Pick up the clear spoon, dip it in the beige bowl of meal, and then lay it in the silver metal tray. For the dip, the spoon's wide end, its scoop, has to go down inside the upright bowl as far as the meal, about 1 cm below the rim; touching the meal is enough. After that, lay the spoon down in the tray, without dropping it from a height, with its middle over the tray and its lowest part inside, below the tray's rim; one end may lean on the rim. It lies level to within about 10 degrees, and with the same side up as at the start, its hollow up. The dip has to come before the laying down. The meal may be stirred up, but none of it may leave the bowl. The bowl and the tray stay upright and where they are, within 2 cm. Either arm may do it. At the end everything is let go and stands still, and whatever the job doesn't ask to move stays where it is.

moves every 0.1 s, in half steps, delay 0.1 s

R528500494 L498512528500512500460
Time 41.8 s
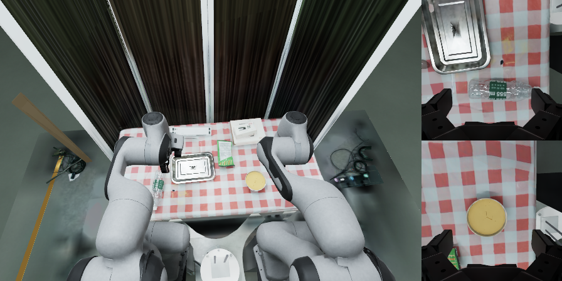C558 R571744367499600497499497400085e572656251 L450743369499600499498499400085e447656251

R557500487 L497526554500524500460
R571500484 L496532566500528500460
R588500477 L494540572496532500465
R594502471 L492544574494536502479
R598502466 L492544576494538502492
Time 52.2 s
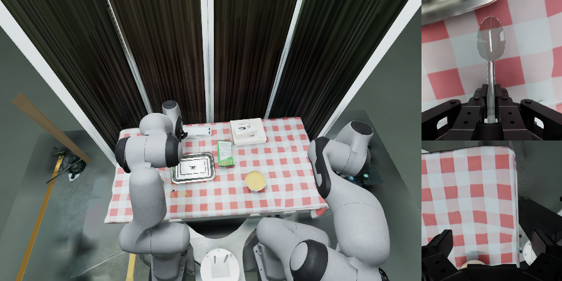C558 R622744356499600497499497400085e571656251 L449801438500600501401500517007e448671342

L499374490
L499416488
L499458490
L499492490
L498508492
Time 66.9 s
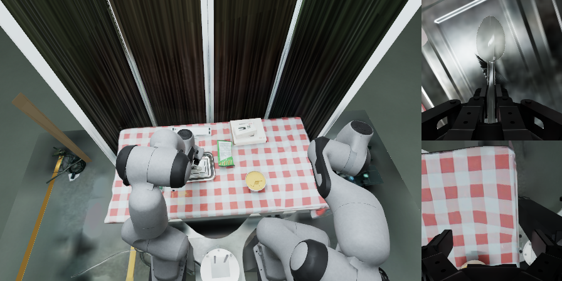C558 R622744356499600497499497400085e571656251 L465809398495600501470500405007e457658324

L500496500500502500525
L500496500500500500525
L500494500500500500513
L500480500
L500466500
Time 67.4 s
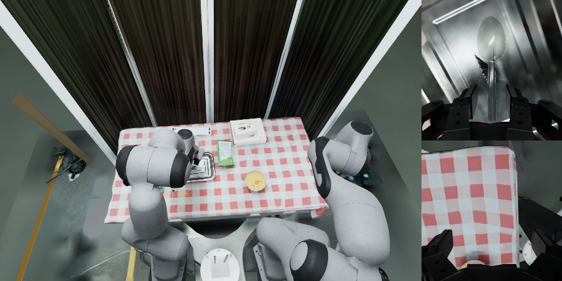C558 R622744356499600497499497400085e571656251 L466808398495600501470499405032e457658323

L500436500
L498410500
L496386498
L494372498
L492404496
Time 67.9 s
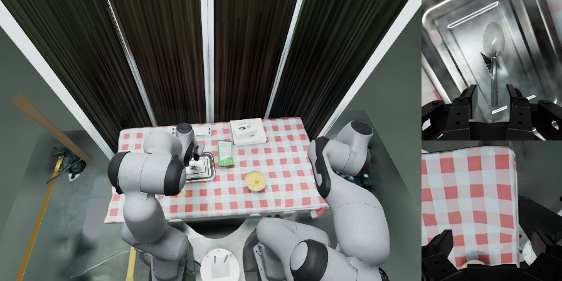C558 R622744356499600497499497400085e571656251 L466796398496600500469498405032e454654316

L492444494
L492482494
L492506492
L493514490
L492514492
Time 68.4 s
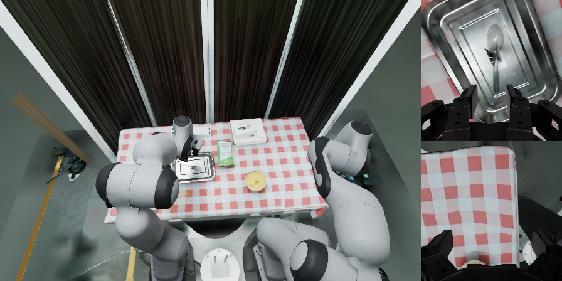C558 R622744356499600497499497400085e571656251 L466786398497600501468499405032e451651307

L496510496
L500506500
L504504504
L506502504
L506502504
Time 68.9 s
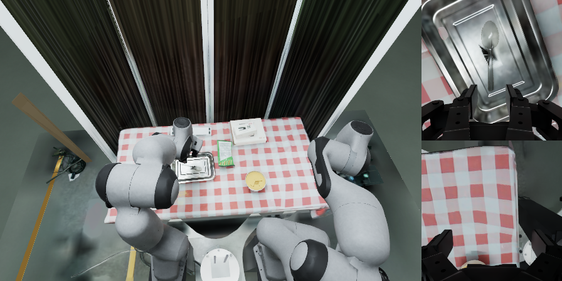C558 R622744356499600497499497400085e571656251 L465787397495600500470499405032e451651307

L504502502
hold
hold
hold
hold
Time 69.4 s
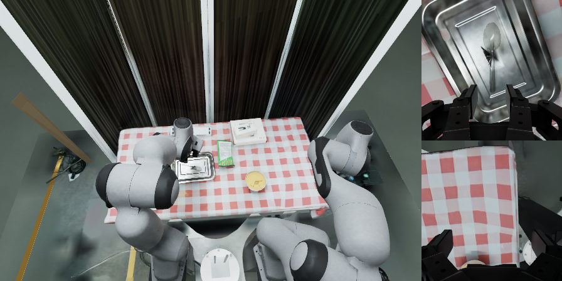C558 R622744356499600497499497400085e571656251 L465787397495600501470500405032e451651307

hold
hold
hold
hold
hold
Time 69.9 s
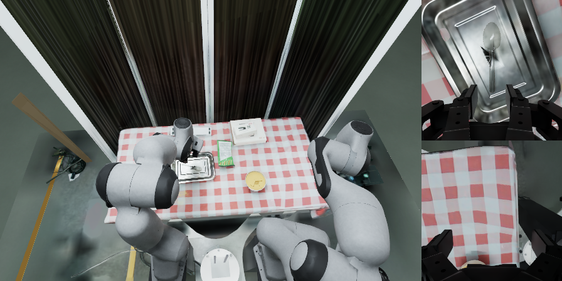C558 R622744356499600497499497400085e571656251 L465787397495600501470499405032e451651307

hold
hold
hold
hold
hold
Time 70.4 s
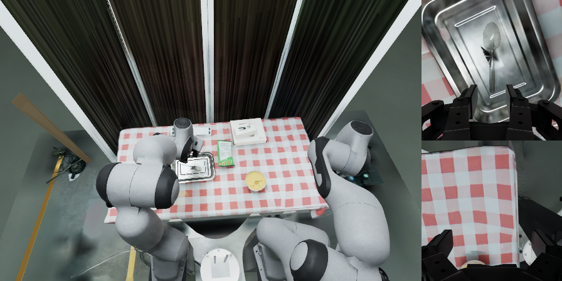C558 R622744356499600497499497400085e571656251 L465787397495600501470499405032e451651307

done
